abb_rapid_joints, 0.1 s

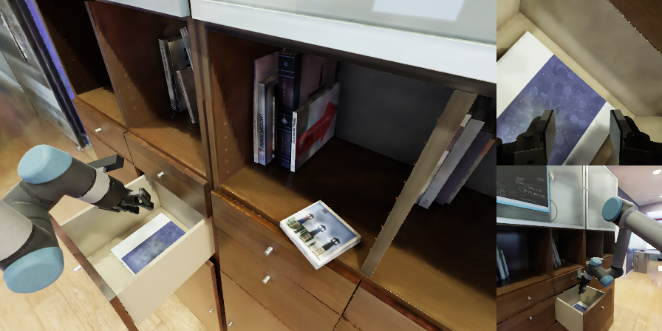R joints -191 -35 113 -198 -85 -52, 654 36 -139, 50 0 -87, 59 -73 34, 40. Camera 458 -510 430, 59 49 -64, 64 -77 0
MoveAbsJ [-190.6,-35.3,113.2,-197.5,-84.8,-51.9], vmax, fine, tool0;
g_MoveTo 39.8;

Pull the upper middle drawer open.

MoveAbsJ [-191.1,-39.6,115.6,-202.9,-83.2,-30.4], vmax, fine, tool0;
g_MoveTo 39.6;
